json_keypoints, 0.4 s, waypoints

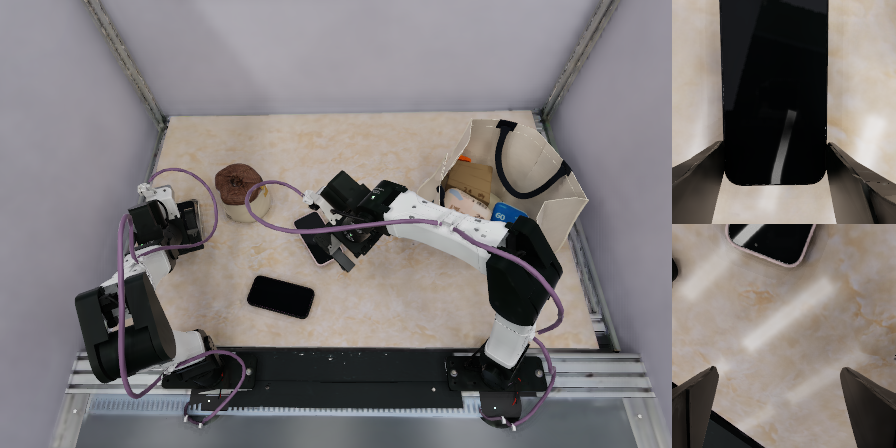R 240 -13 118, 22 27 -94, 77 -64 0, 86. L 300 411 52, 67 18 -72, 27 -96 2, 72. Camera -163 -5 955, 49 4 -87, 1 -100 -4
{"right": {"points": [213.5, -46.3, 230.0, 199.5, 20.6, 117.9, 281.3, -47.4, 117.6]}, "left": {"points": [220.0, 389.9, 138.2, 312.9, 367.0, 52.4, 288.1, 455.2, 51.1]}}

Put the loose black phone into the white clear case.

{"right": {"points": [213.9, -46.4, 229.9, 199.6, 20.2, 117.7, 281.4, -47.8, 117.3]}, "left": {"points": [220.4, 391.5, 137.8, 313.0, 373.7, 53.5, 292.0, 450.6, 51.9]}}
